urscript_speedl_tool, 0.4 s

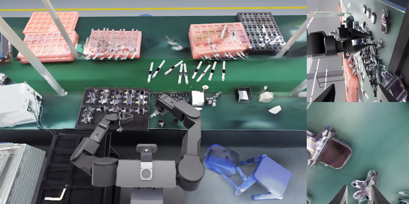R 35 1297 576, 0 100 -4, -68 3 73, 26. L -188 1211 513, 97 19 16, -18 98 -3, 45. Camera 1352, -2 88 47, 100 2 0

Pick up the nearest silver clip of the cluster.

speedl(in_tool([-0.003, 0.023, 0.017, -0.08, 0.00, 0.01]), a=5) # right
rq_move(185) # right
speedl(in_tool([0.000, 0.000, 0.000, 0.00, 0.00, 0.00]), a=5) # left
rq_move(137) # left
